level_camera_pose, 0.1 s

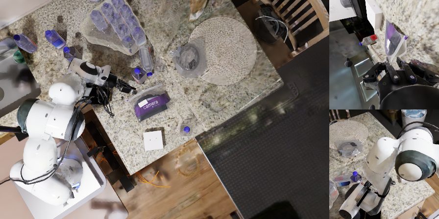R -162 1461 255, 84 45 -29, -27 82 50, 35. Camera 1570, 0 99 11, 100 0 0
R459865314584545471473582550035

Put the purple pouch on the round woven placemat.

R460866316586544473474582551034
